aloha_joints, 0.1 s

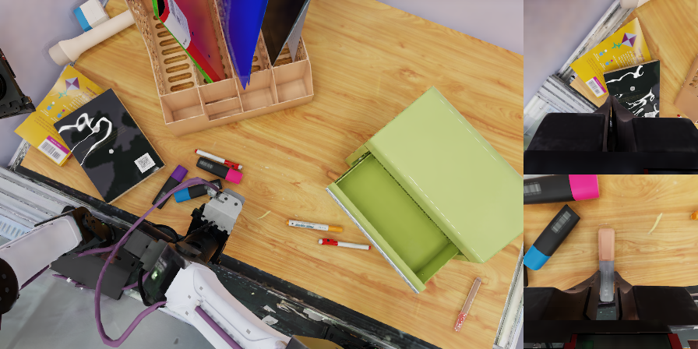R joints 83 124 88 -53 35 88, 118 86 18, 57 -5 -82, -9 -100 0, 22. L joints 45 72 60 -52 0 0, 191 492 153, 31 30 -90, 70 -71 0, 0. Camera 155 1 749, 15 6 -99, 40 -92 0
[0.778, 1.264, 1.054, -0.915, 0.001, -0.002, 0.00, 1.455, 2.165, 1.534, -0.927, 0.616, 1.540, 0.25]

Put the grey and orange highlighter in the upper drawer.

[0.778, 1.264, 1.054, -0.915, 0.001, -0.002, 0.00, 1.453, 2.122, 1.585, -1.052, 0.602, 1.495, 0.00]
